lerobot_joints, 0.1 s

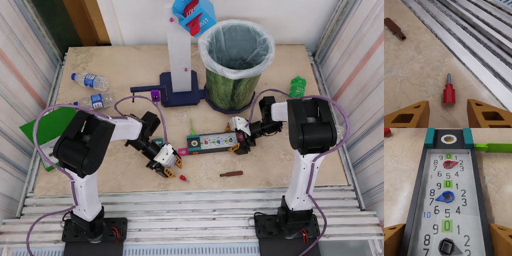R joints 3 119 61 -35 -58 -95, 310 -148 23, -8 84 -54, 100 9 0, 68. L joints -27 112 55 -40 58 99, 186 48 43, -45 -71 -54, -83 55 -4, 29. Camera -168 -5 967, 49 0 -87, -2 -100 -1
{"right_j1.pos": 3.1, "right_j2.pos": 118.7, "right_j3.pos": 60.7, "right_j4.pos": -35.5, "right_j5.pos": -57.7, "right_j6.pos": -95.1, "right_grip.pos": 73, "left_j1.pos": -27.4, "left_j2.pos": 111.5, "left_j3.pos": 55.0, "left_j4.pos": -39.9, "left_j5.pos": 57.6, "left_j6.pos": 99.0, "left_grip.pos": 31}

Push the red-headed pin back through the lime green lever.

{"right_j1.pos": 3.3, "right_j2.pos": 119.2, "right_j3.pos": 59.8, "right_j4.pos": -34.0, "right_j5.pos": -58.6, "right_j6.pos": -94.8, "right_grip.pos": 29, "left_j1.pos": -27.5, "left_j2.pos": 111.1, "left_j3.pos": 54.7, "left_j4.pos": -39.5, "left_j5.pos": 56.7, "left_j6.pos": 98.8, "left_grip.pos": 31}
